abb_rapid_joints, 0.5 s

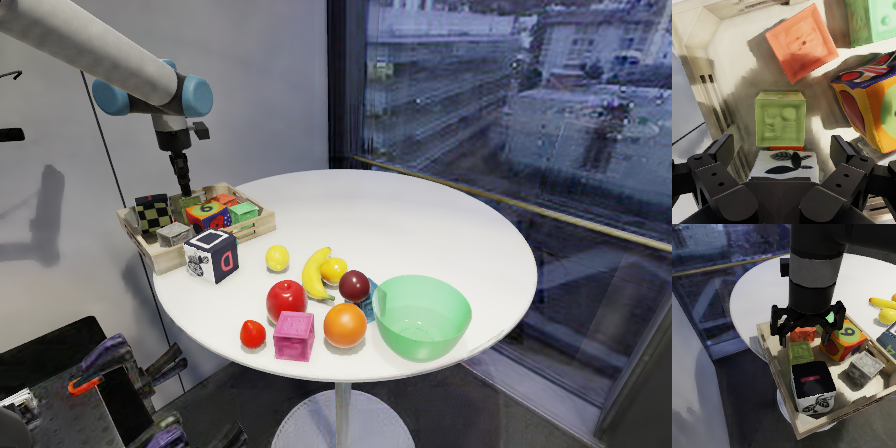R joints -153 -65 95 -119 -90 45, 492 398 96, -1 0 -100, -32 -95 0, 85. Camera 162 -475 452, 63 61 -48, 70 -72 0
MoveAbsJ [-153.3,-64.8,94.7,-119.3,-90.0,45.3], vmax, fine, tool0;
g_MoveTo 84.9;

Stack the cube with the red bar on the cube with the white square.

MoveAbsJ [-151.8,-66.7,96.3,-119.4,-90.0,46.8], vmax, fine, tool0;
g_MoveTo 85.0;
